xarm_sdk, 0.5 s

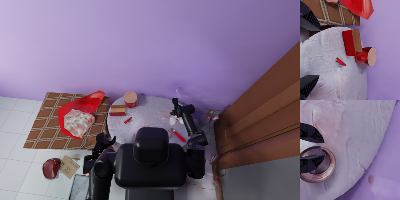R 521 -235 44, 33 9 -94, 26 -96 0, 28. L 270 332 167, 79 -22 -57, -27 -96 0, 94. Camera -89 12 1426, 48 -1 -88, 0 -100 1
right.set_servo_cartesian([520.7, -234.6, 43.8, -180.0, -20.2, 15.2])
right.set_gripper_position(254)
left.set_servo_cartesian([270.0, 332.0, 166.7, 179.9, -55.1, -15.5])
left.set_gripper_position(850)

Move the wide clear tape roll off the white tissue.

right.set_servo_cartesian([521.2, -234.5, 30.5, -180.1, -20.3, 15.3])
right.set_gripper_position(228)
